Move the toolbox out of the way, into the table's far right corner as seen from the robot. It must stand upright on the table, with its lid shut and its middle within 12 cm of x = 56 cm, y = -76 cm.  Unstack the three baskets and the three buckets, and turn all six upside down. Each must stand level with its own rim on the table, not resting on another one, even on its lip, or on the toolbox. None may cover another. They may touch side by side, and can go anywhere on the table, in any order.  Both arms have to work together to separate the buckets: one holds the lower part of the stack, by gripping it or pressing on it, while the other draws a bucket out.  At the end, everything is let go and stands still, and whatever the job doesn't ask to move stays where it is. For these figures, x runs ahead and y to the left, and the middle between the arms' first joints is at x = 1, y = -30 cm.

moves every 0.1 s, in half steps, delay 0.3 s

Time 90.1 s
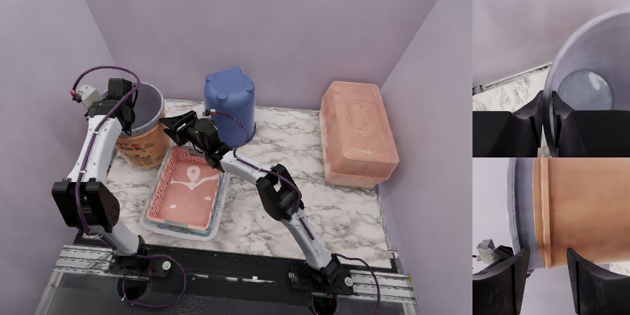C558 R437678397425504566502600497048 L390670384423555533540500592012

R478492478
R478494478
R479492485500496500489
R481492496500496500489
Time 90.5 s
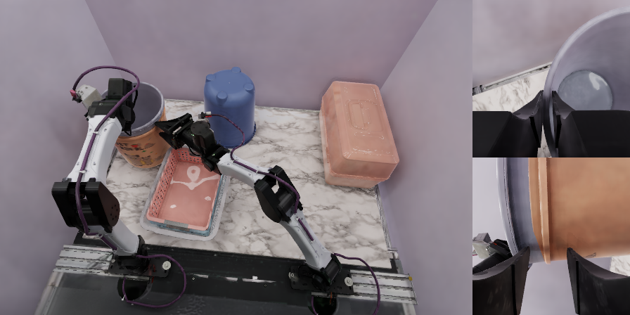C558 R434678393423504563502600497048 L391670384423555533540500592012

R482494503500498500481
R483496506500498500488
R485498505500498500478
R488498505500500500484 L502500504
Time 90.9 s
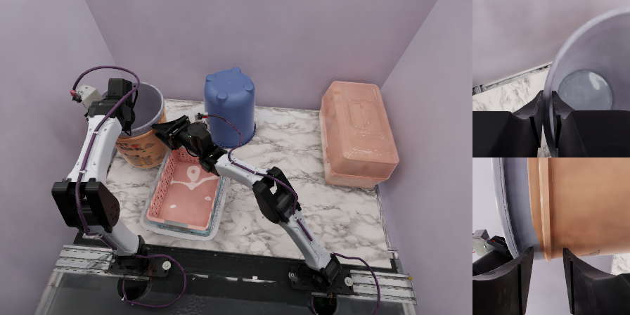C558 R432677392422504562502600497036 L390670384423555533540500592012

R491502504500500500484 L506500506
R496506500498502499490 L508500507
R494506499498500499487 L508500507
R496506502498502499487 L508498507
